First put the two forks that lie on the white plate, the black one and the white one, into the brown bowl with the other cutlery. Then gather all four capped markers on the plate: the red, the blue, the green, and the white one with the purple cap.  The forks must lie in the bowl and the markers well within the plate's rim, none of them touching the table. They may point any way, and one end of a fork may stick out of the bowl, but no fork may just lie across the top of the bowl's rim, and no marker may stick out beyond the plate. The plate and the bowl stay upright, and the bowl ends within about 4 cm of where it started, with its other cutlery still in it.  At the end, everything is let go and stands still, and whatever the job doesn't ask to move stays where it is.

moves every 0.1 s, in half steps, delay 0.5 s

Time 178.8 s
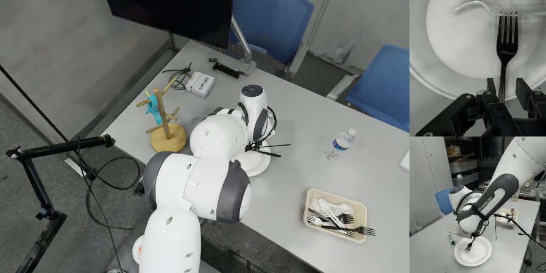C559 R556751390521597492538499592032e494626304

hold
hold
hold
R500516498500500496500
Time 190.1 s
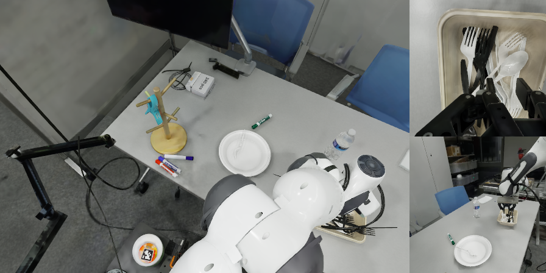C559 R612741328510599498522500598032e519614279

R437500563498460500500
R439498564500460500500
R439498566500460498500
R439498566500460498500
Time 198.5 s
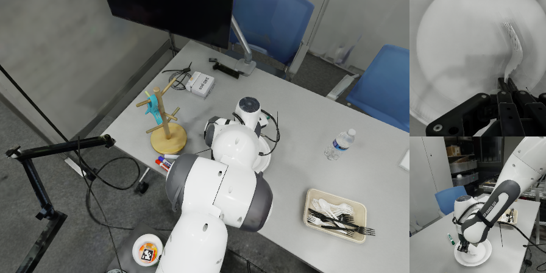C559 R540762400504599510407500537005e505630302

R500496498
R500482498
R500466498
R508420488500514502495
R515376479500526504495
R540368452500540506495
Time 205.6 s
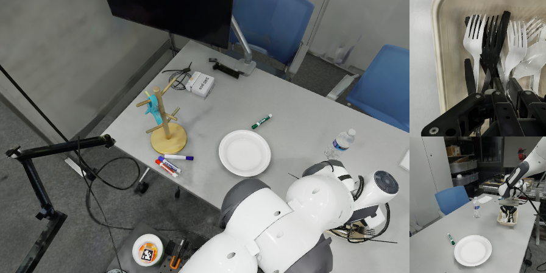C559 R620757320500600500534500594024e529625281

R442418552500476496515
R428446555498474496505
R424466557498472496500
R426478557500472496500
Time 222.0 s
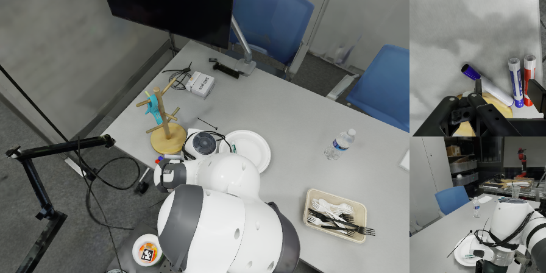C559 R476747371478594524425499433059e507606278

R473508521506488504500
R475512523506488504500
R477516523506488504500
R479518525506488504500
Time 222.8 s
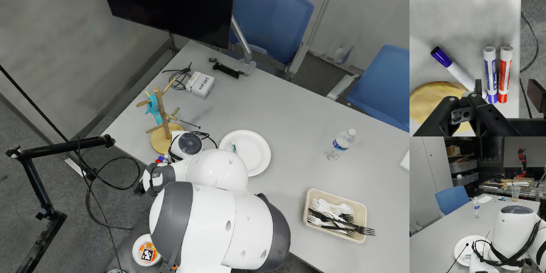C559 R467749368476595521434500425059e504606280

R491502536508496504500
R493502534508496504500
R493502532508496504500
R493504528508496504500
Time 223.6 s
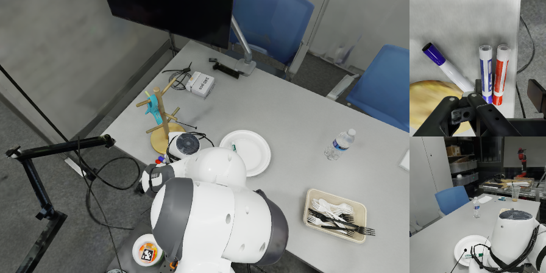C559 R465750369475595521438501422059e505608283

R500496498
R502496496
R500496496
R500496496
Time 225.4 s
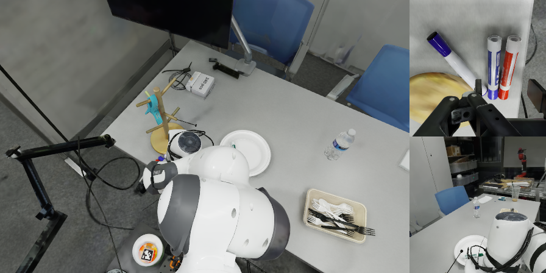C559 R464751372473594523439501421059e506610284

R498520502
R494540504
R488554507
R479564513
R477560519502500504500
R479556523
R485546525
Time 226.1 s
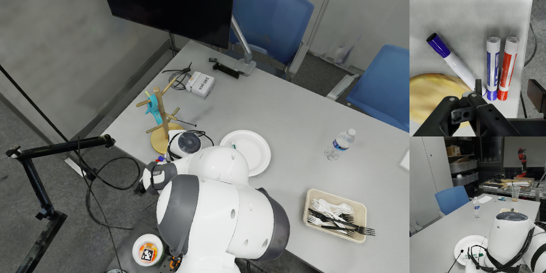C559 R464752371474594522438501421059e506610285

R489538524
R491530522
R493524520
R493520518
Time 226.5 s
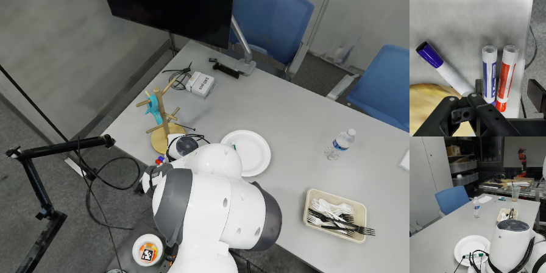C559 R462758371474594522438501421059e504612289

R493520516
R494518512
R494514510
R496508506500500502460
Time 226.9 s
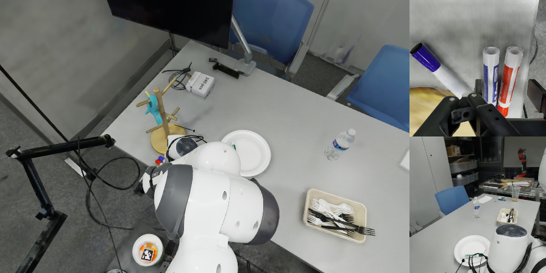C559 R462760372473594522438501422059e504615291

R500502504500500500460
R502498500500500500460
R502496498500500500460
R502496496500500500464
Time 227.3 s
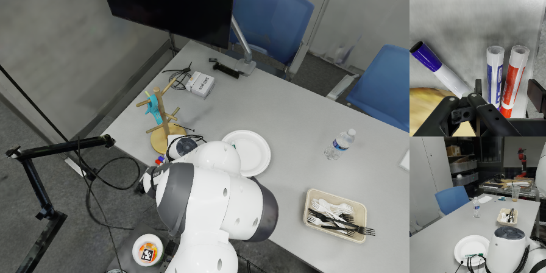C559 R461762373473594522438501421059e504617293

R502496496500500500465
R502496496500500500465
R502496496
R502496496
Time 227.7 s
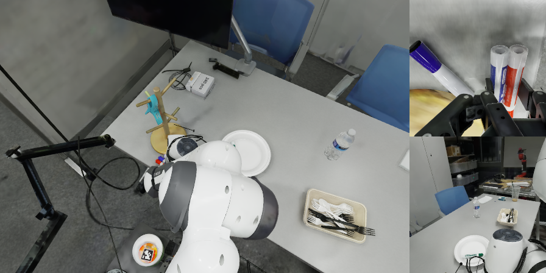C559 R461763374472593522438501421035e505618294

R502496496
R500496496
R502494496
R502492496
R521448487500508498490
R539404478498514498490
R565396481496526496490
R585406478494534494490
R595436482492538492490
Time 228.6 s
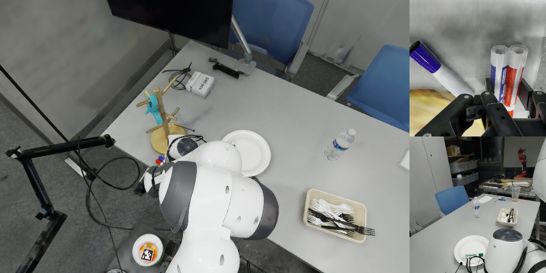C559 R461763374472593523438500421035e506617292

R591458488492538494490
R586474498492540496490
R590482506492540498490
R592490512494542500490
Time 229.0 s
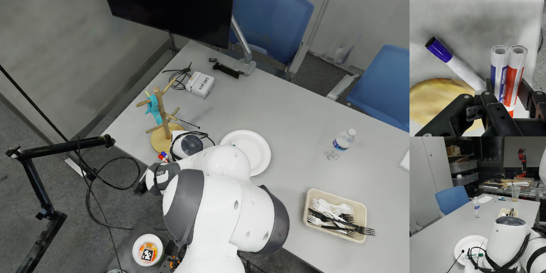C559 R469751375474593527430501428035e507612285

R593492518494542500490
R593494526496542500490
R591494530498540500490
R589494534500540500490
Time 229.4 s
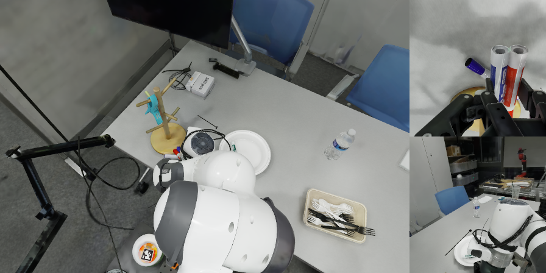C559 R483746375481594530418502443035e506606279

R587494536500540500490
R587496536502542502490
R587496538504540502490
R587498538504528502490
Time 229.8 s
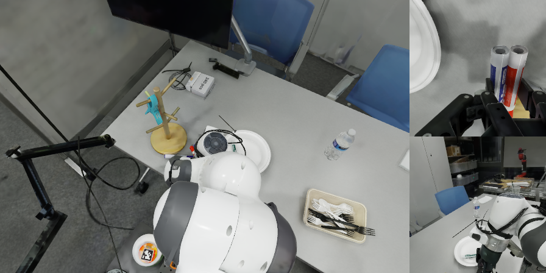C559 R498746377488594532408501461035e506605278

R586502540502518502490
R588508540500510504490
R590516540498504504490
R593522538
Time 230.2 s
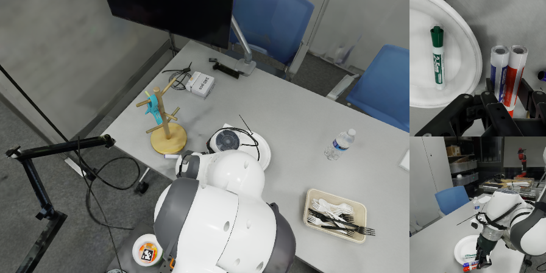C559 R513745380495594534402502481035e506606279

R590524540
R588532540498496506490
R584540540498496506490
R577544537500496506490
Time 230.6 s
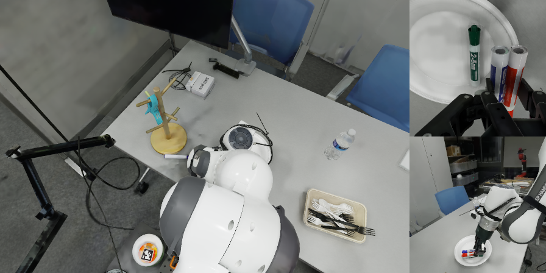C559 R526743384499593536401503489035e509608279

R555540534500496506490
R533550525498494506490
R515554521498494506490
R505556516498494504490
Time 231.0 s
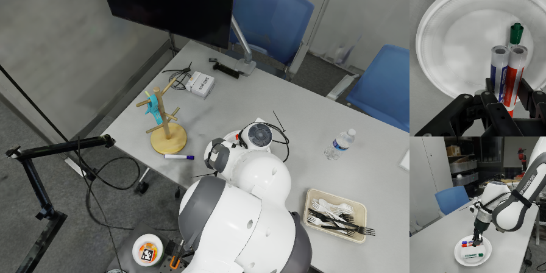C559 R541744386500593536401504490035e515612280

R505554512498494504490
R508548510
R508536510
R506532510
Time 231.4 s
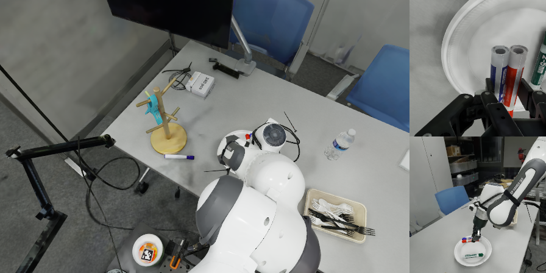C559 R549749389499593536400503490035e521618281

R504532510
R502534510
R502536508
R502536508
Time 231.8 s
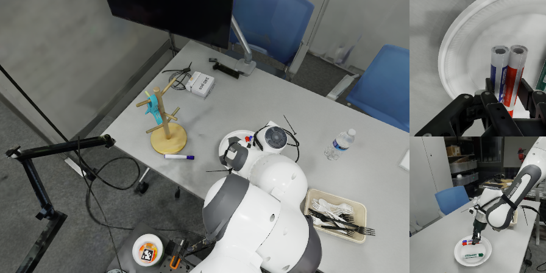C559 R550754388497593535401501490035e523621283

R502530510
R502524512
R503518512
R503516512
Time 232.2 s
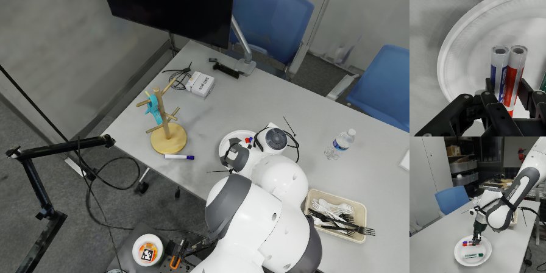C559 R550756388497594535401500490035e524623283

R502516512
R500512508
R500508506
hold
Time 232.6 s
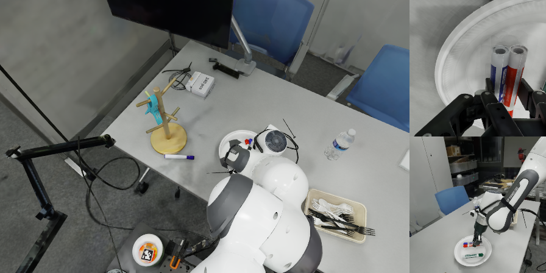C559 R550758388496593535401500489035e525624284

hold
R500496498
R498496498
R498496498
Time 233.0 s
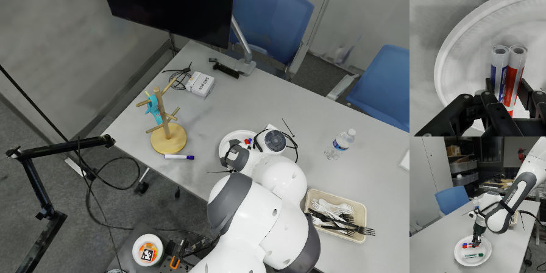C559 R550760389496594535401501487035e525625285

R498496498
R498496498
R498496498
R498496498
R498496498
R498496498
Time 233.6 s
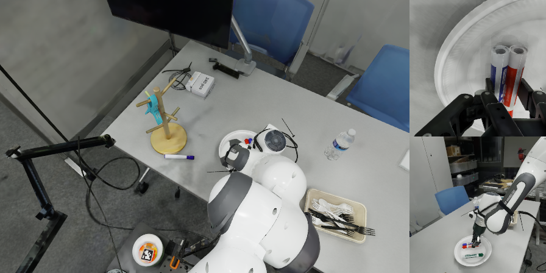C559 R550760390496593535401501488035e525626286

R498496498
R498496498
R498496498
R498496498
R496498496
R496500496
R496500496
R496500496
R498500496
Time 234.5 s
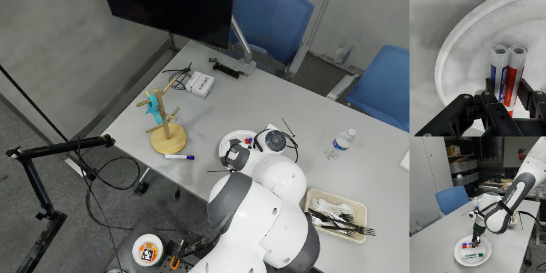C559 R550760390497593536401501488035e525626286

hold
hold
hold
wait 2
R500500500500502500514
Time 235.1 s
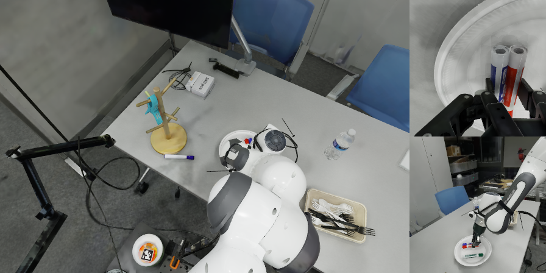C559 R550760390496593535401501488035e525626286

R500498500500502500510
R500496500500500500510
R500494500
R500464488
R499436474
R473424467496482500500
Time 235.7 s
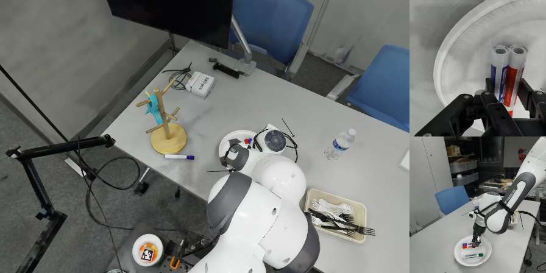C559 R550760389496593535401501488040e525625286

R448424462492464500500
R423442467490452500500
R409462474490448500500
R405480482492448500500
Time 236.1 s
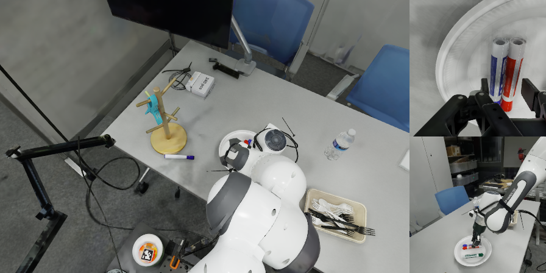C559 R550757389497593536401501488045e524623284

R404492486494448500500
R408496490496446502500
R414498492496446502500
R418498497498446502500
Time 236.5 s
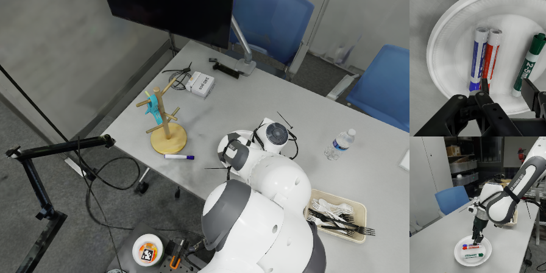C559 R541746386490594532405500469045e522616278

R418500501500448502500
R418502505504448504500
R416504507504446506500
R415508511506446508500
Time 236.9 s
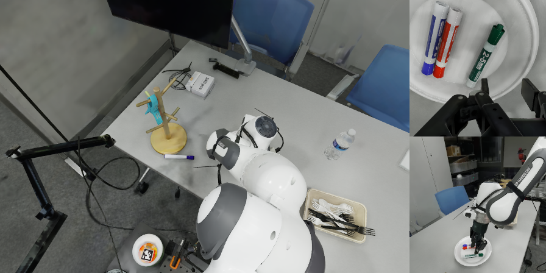C559 R524745384480595525417497445045e521614277

R417510513508448508500
R417512517510448510500
R421514519510450510500
R447512520508464508500
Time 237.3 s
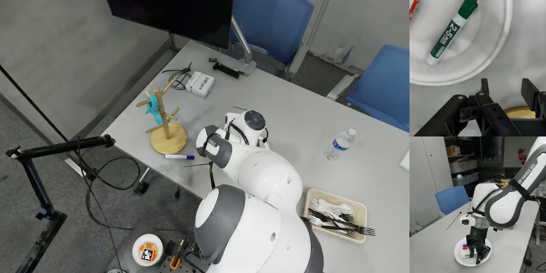C559 R509744382473595517434495425045e520614277

R457512524510470508500
R467514527510472508500
R467514527508474508500
R471514529508476508500
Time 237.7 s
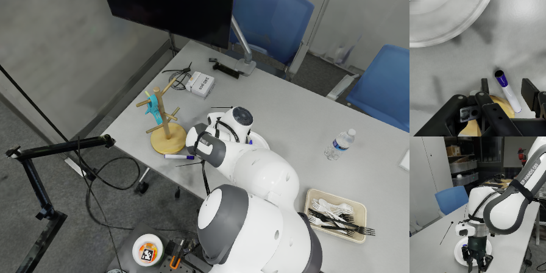C559 R494745381465593511457494410045e521616278

R483510529506484506500
R491512530506486504500
R495514530506488504500
R495516530506488504500
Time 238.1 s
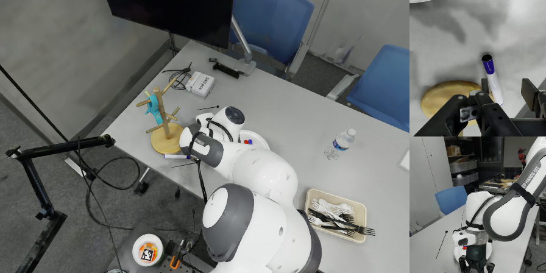C559 R486746380460591507471495404045e523618280

R493518530506488504500
R493518530506490504500
R493520530506490504500
R497516530506492502500
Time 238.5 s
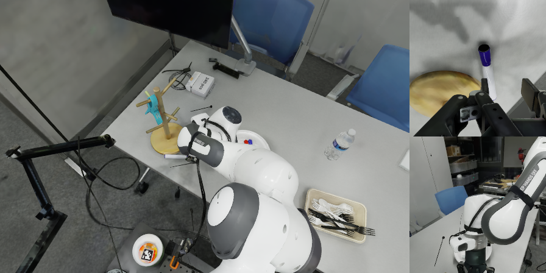C559 R482747380457590506479496402045e525621281

R503512530504494502500
R507508530
R509506530
R509506528
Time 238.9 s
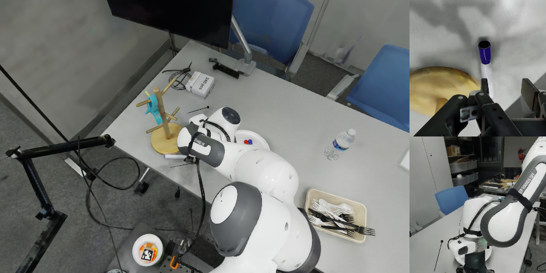C559 R480749380455589504484497401045e526623282

R509506528
R507506524
R503504516
R502504510
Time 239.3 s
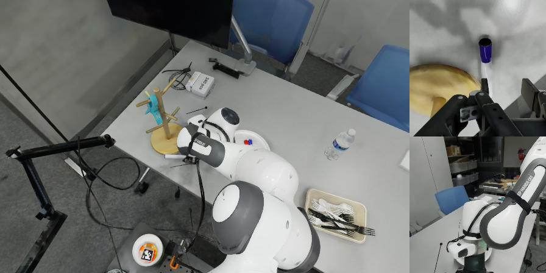C559 R479750381455589504486497401045e526625283

hold
hold
R500496498
R500496496
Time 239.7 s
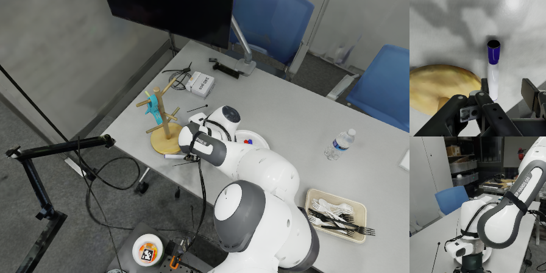C559 R480751384455589505487499401045e527627284

R500496496
R502498496
R502498496
R502498496
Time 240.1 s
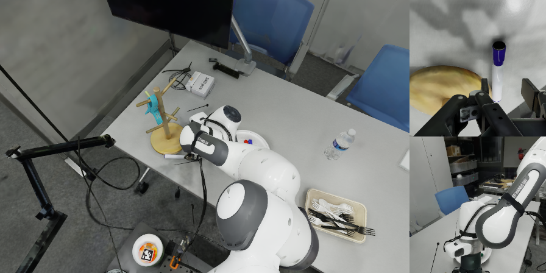C559 R480751385454589505487499401045e528628285

R502498496
R502498496
R502498496
R502498496
R502498496
R502498496
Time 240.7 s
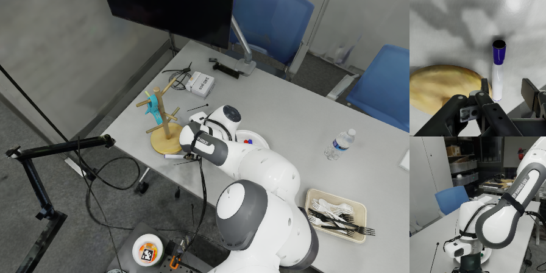C559 R480751385454589505487498401045e528628285

R500500496
R500500496
R500502496
hold
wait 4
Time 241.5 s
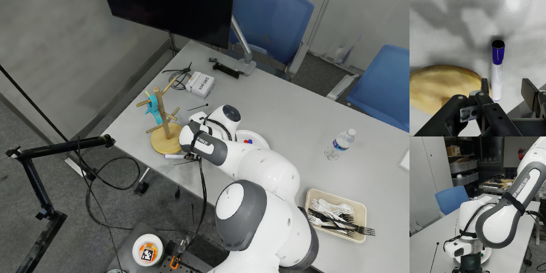C559 R480751384455589505487498401045e528628284

R496520504502498500500
R488540509502494498500
R480554511502494498500
R471560517504494500500
R469556521504496502500
R473550523504498504500
R481540525504500504500
R485532525504500504500
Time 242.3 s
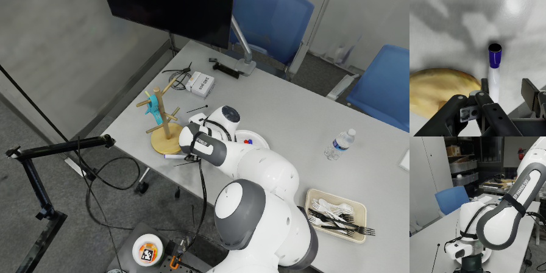C559 R480754383456590503488497401045e527628286

R489524526504500504500
R491518524504500504500
R491516522504502504500
R491514522504502504500
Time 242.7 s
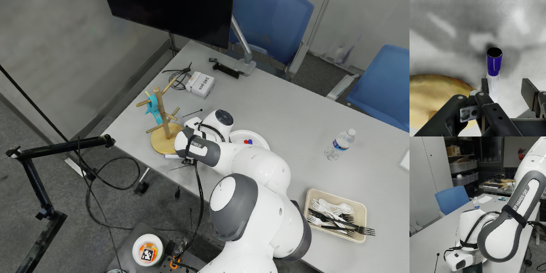C559 R477760383457590502491497400045e525630289

R491514520
R491514518
R494512512502500504460
R496508508502500502460
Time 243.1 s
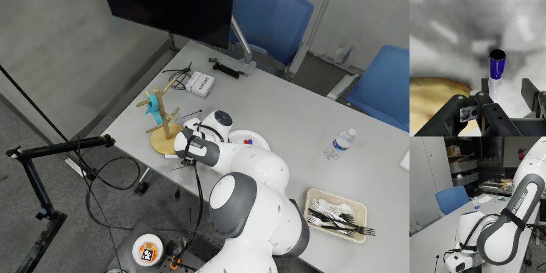C559 R476761383457590502491498400045e525632290

R500502504500500500460
R500498502500500500468
R502494500500500500479
R502494498500498500482
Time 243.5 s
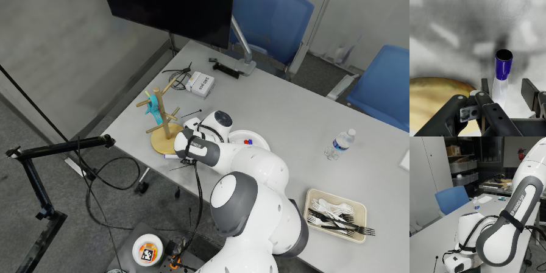C559 R475762385456590503490499400042e526634291

R502494498500500500482
R502494498500500500482
R502494498
R502494498
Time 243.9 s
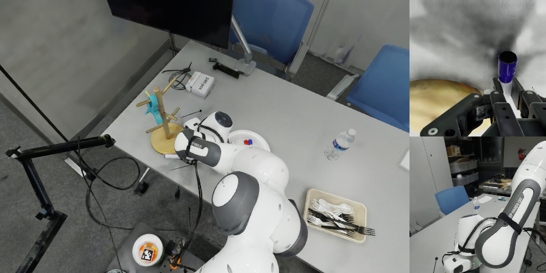C559 R475763386455589504490499401018e526635291

R502494498
R502494498
R504490498
R506486498
R532444495498512496490
R558406494496526494490
R578400491494540490490
R585412480491548488490
R585440470489554488490
R579462471490556490490
R583480475492558492490
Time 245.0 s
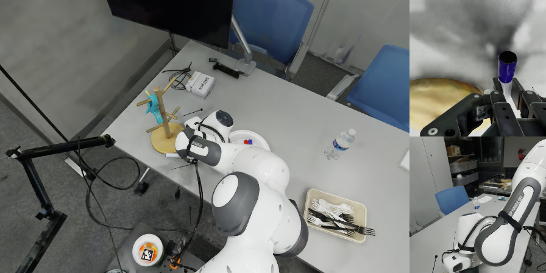C559 R478759388456590507486500401018e526632289

R587492478494558494490
R591498482496560494490
R591500484498560496490
R591502484498560498490
